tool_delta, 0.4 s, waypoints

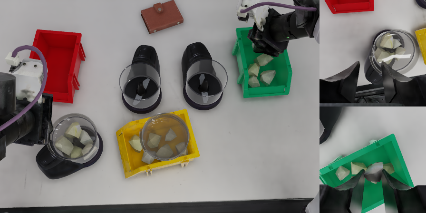R 244 766 465, -52 80 31, 33 -14 93, 31. L -251 695 229, 10 82 57, 98 0 -18, 40. Camera 868, 0 93 36, 100 0 0

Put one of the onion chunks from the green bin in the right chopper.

R615425470492520473495 L500500500500500500501
